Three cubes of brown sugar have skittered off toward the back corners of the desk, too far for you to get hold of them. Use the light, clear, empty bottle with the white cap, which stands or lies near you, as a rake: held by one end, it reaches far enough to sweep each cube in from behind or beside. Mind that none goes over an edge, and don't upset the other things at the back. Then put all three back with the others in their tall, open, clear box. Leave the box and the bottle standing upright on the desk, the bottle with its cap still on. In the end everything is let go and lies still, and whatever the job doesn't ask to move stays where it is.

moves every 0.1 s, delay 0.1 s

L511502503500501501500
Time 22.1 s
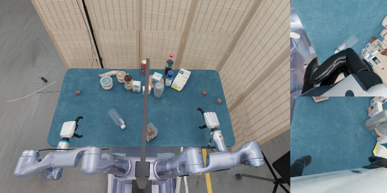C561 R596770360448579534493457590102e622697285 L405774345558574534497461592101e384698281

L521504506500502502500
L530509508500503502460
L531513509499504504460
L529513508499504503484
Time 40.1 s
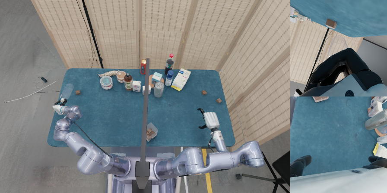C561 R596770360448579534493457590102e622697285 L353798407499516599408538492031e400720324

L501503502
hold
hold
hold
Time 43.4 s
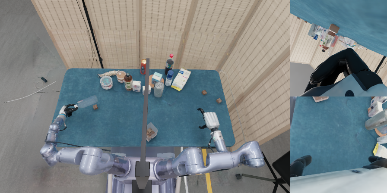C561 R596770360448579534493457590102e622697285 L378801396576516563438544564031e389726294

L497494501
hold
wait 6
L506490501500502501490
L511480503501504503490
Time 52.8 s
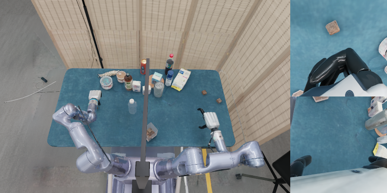C561 R596770360448579534493457590102e622697285 L420800407526597505496496600058e411699337

L481516494499483496500
L483516494499483496500
L487516494499485496500
L489514495500488497500
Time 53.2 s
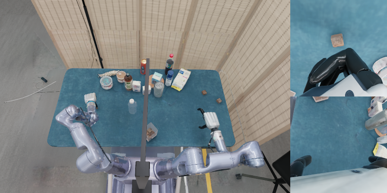C561 R596770360448579534493457590102e622697285 L412806406529595510472498596058e412705337

L493510496500492498500
L495509497499494499500
L496509498499495499500
L498508498500496499500
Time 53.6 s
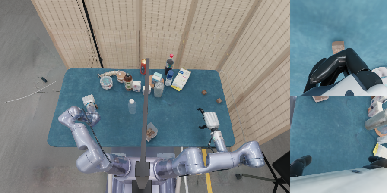C561 R596770360448579534493457590102e622697285 L409810405530594513461499592058e414708338

L499507498500497499500
L498506498
L498506498500498499500
L499508498
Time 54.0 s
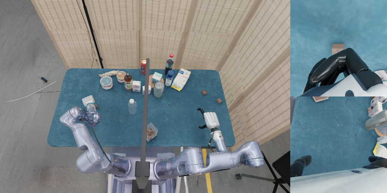C561 R596770360448579534493457590102e622697285 L408812404530594515458499591058e414710338

L500508498499498499500
L500505498
hold
hold
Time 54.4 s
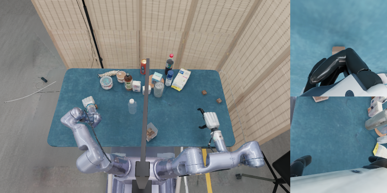C561 R596770360448579534493457590102e622697285 L408814404531594515456500590058e415713338

hold
L501508500
L501516500
L501517498
L501514498
